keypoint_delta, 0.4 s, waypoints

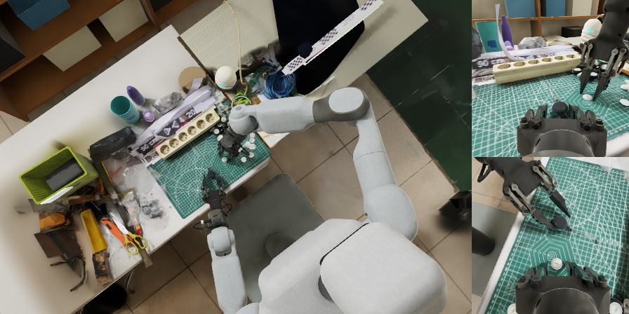R -45 1471 221, -22 93 -31, -82 0 58, 35. L -102 1466 153, -20 42 88, 98 0 22, 44. Camera 1481, 0 99 15, 100 0 0

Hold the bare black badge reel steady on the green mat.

R500500500491500506508500494 L500500500491500498510500502
